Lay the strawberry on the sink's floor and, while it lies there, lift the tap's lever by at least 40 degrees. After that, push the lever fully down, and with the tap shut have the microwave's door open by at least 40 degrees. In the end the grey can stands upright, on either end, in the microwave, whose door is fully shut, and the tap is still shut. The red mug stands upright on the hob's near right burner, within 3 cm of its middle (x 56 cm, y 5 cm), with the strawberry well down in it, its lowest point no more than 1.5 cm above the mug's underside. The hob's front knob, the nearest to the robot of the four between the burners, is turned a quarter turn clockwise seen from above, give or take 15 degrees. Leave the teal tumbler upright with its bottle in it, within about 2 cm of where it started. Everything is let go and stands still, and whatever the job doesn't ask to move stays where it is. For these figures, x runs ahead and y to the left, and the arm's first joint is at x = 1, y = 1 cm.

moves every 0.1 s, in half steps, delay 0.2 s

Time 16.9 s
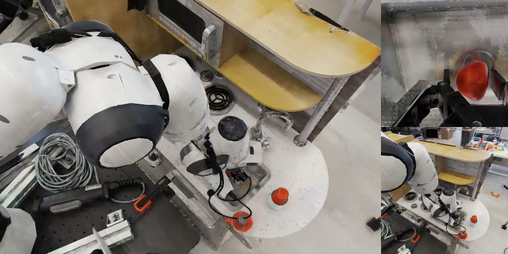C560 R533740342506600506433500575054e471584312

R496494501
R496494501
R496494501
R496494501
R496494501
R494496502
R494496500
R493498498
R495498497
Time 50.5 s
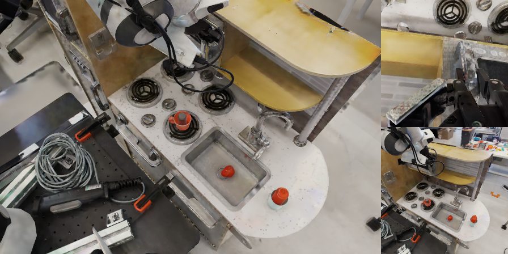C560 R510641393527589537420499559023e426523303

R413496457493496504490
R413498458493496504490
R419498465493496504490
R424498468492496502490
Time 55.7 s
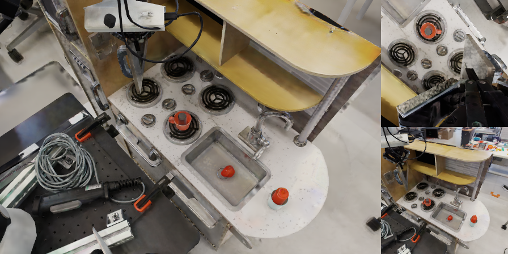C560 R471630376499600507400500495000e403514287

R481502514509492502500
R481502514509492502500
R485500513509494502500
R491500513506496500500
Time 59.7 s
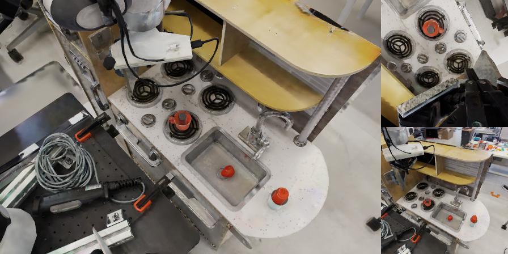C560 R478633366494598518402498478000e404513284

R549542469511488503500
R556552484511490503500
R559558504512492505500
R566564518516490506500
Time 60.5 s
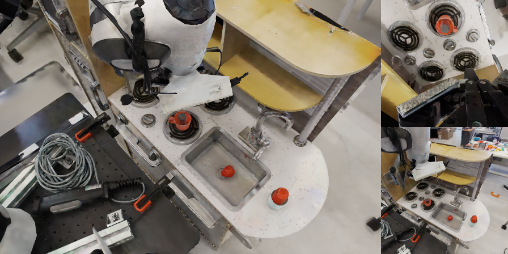C560 R492646363488594533406500467001e418517292

R541562519515490508533
R531568520516488512519
R522572525521486515506
R518578528526484518500
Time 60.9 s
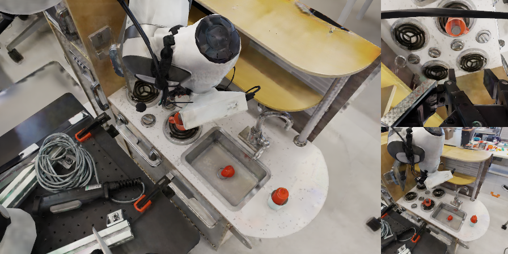C560 R499657364485591539407501463044e428522299

R515564523521488515500
R509570518521488517500
R502574520524486518500
R494580523528484519500
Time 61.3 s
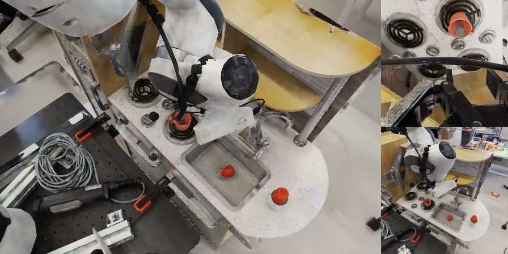C560 R502668366477586547410499457048e440530304

R497562520523488516500
R497568518523486516500
R495570520526486518500
R494574523530484518500
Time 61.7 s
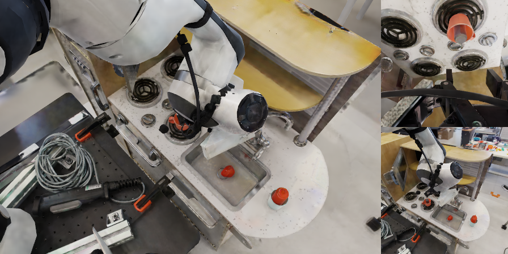C560 R502681367469579553413498451048e450539306

R495558520525488516500
R499556517523490516500
R499548519523490514500
R497538520521490515500
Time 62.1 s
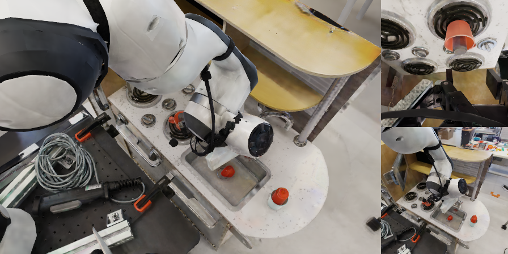C560 R501692368460571558417498445048e460550306

R497532518518492513500
R496520514515494510500e535548469
R495514512513494509500e532540466
R494506508511494509500
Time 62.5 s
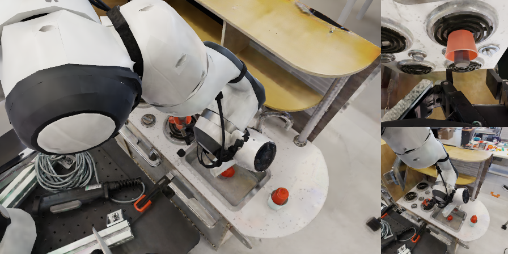C560 R501700369455564562419499442048e466560305

R494506502509492508500
R494506500509490508500
R490504501507490508500
R490504501507490508500
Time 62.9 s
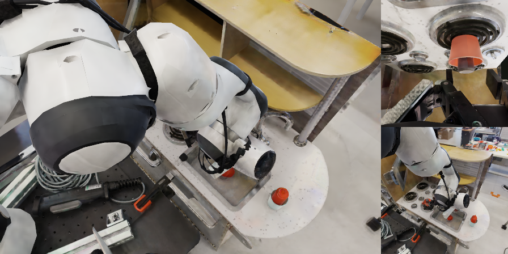C560 R501704371454561565419500442048e469565303

R489504499507490508500e520530467
R489498499506490507500e517522466
R491494498506492507500
R494490495504494507500
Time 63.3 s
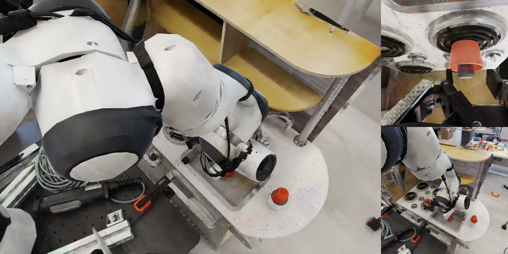C560 R501706371451559565420500440048e471569302

R494488495502494506500
R491486498501494504500
R489486499501494504500
R491486498500494506500
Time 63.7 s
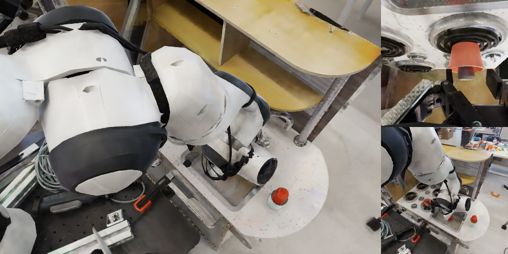C560 R501707371451557566420501440048e472571300

R494490495500498506500
R499492496
hold
hold
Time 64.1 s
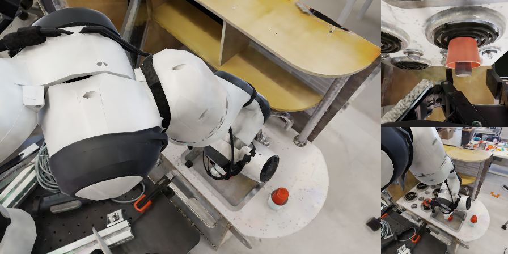C560 R500705371448556565422500437048e473571298

hold
hold
hold
hold
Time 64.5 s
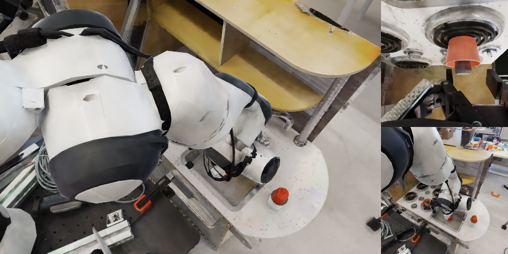C560 R500705371448555565422499438048e473571298

hold
R489506512
R480508525
R479508523
R477512528
R478516525
R480516525e500502500
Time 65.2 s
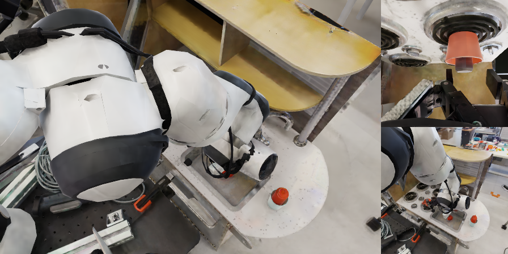C560 R498705373447554565422499437048e473571298

R483516521496502495500e503502495
R485514519497502497500
R487510514
R490510509
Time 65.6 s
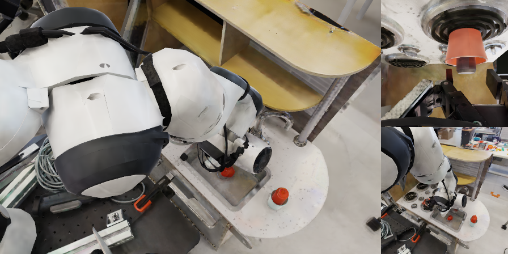C560 R495706377446555564423499436048e473572299

R491510505
R491510505
R491510505e505502482
R495510504e505502482
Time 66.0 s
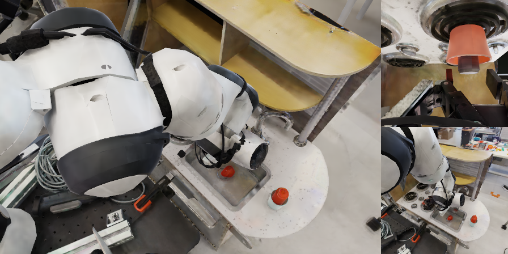C560 R494706380446554564423499436048e473572299

R496508501
R499506496
R498506494
R499506496497504497460
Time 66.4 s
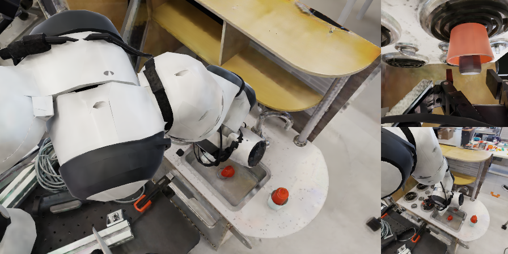C560 R493707381446555564423499436048e473573298

R497506497497504497460
R497504497498502499460
R497502497499502498471
R499502496499500498473
